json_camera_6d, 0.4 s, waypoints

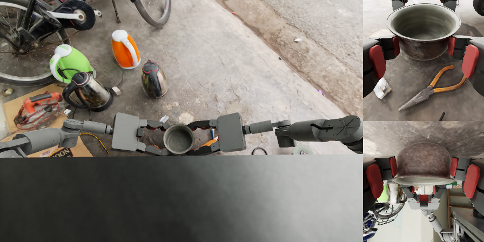R 44 103 942, -85 21 48, -1 91 -41, 106. L -76 103 938, 85 21 49, -2 93 -37, 106. Base. Camera 955, 0 -41 -91
{"right": {"position": [0.044, 0.103, 0.942], "rotation": [0.526, 0.353, 0.774, -0.006, 0.911, -0.412], "gripper": 0.106}, "left": {"position": [-0.076, 0.103, 0.938], "rotation": [0.533, -0.304, -0.790, -0.016, 0.929, -0.369], "gripper": 0.106}, "base": [0.000, 0.000, 0.000]}

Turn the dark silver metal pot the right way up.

{"right": {"position": [0.043, 0.105, 0.944], "rotation": [0.533, 0.353, 0.769, -0.007, 0.911, -0.413], "gripper": 0.106}, "left": {"position": [-0.074, 0.102, 0.940], "rotation": [0.534, -0.304, -0.789, -0.014, 0.930, -0.368], "gripper": 0.106}, "base": [0.000, 0.000, 0.000]}
